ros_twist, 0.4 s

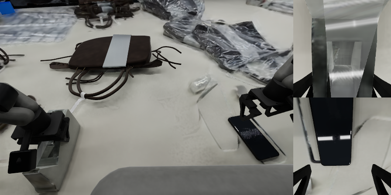R 334 -292 93, 0 0 -100, -18 98 0, 88. L 277 319 60, 7 1 -100, -10 100 0, 63. Base. Camera 62 59 452, 70 -2 -71, -2 -100 1

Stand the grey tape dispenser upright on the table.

right_twist: {linear: {x: 0.000, y: 0.000, z: 0.000}, angular: {x: 0.00, y: 0.00, z: 0.00}}
right_gripper: {position: 0.090}
left_twist: {linear: {x: 0.007, y: -0.001, z: 0.005}, angular: {x: 0.00, y: -0.02, z: 0.00}}
left_gripper: {position: 0.023}
cmd_vel: {linear: {x: 0.000, y: 0.000}, angular: {z: 0.000}}
